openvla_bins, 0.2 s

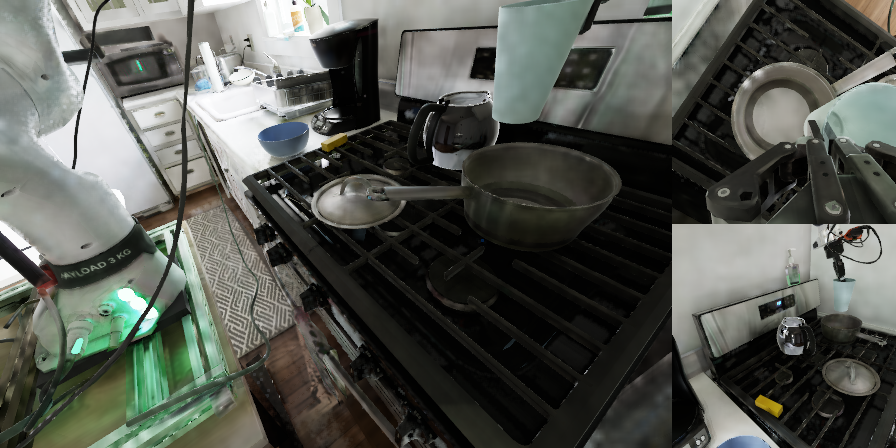R 270 -226 299, -10 92 39, -92 -23 32, 5. Camera 356, -13 -78 -62

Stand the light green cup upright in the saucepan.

128 129 128 127 127 128 0
